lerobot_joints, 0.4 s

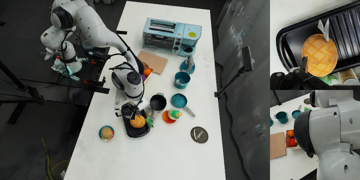R joints -21 31 -14 -100 9 131 -44, 550 -376 129, -1 -2 -100, -8 100 -2, 88. Camera 623 -842 1112, -8 54 -84, 99 15 1
{"j1.pos": -21.4, "j2.pos": 30.6, "j3.pos": -14.3, "j4.pos": -100.1, "j5.pos": 8.8, "j6.pos": 130.9, "j7.pos": -43.8, "grip.pos": 100}

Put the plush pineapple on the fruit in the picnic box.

{"j1.pos": -23.3, "j2.pos": 34.3, "j3.pos": -13.1, "j4.pos": -95.0, "j5.pos": 10.4, "j6.pos": 129.1, "j7.pos": -45.9, "grip.pos": 100}
